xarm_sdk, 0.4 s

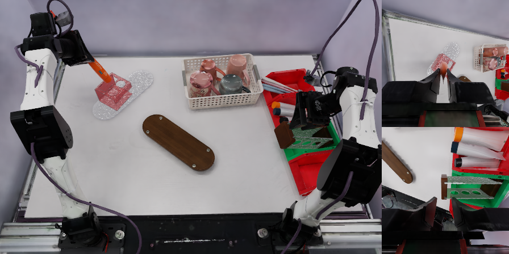R 299 -347 166, 31 36 -88, 14 -93 -34, 40. L 546 349 219, 71 -24 -67, 2 -93 36, 19. Camera -173 2 946, 52 -1 -86, -1 -100 0
right.set_servo_cartesian([299.4, -346.6, 165.7, -159.1, -19.7, 1.3])
right.set_gripper_position(371)
left.set_servo_cartesian([545.7, 349.0, 219.0, 152.0, -40.8, 20.5])
left.set_gripper_position(180)

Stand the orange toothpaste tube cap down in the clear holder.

right.set_servo_cartesian([295.9, -345.0, 163.0, -158.6, -18.7, 0.8])
right.set_gripper_position(363)
left.set_servo_cartesian([547.8, 348.5, 222.1, 151.3, -41.4, 20.9])
left.set_gripper_position(0)
